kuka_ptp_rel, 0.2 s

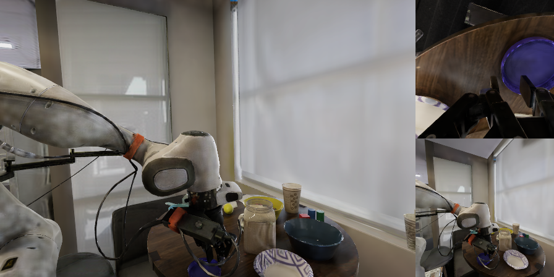R joints 2 -28 -19 -150 -4 131 -38, 409 -101 63, 16 7 -98, -45 89 -1, 32. Camera 167 -556 418, 45 89 -6, 89 -45 -3

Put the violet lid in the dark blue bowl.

PTP_REL {A1 0.07, A2 1.85, A3 -0.06, A4 -1.17, A5 0.58, A6 2.93, A7 -0.44}
GRIP(31.5)
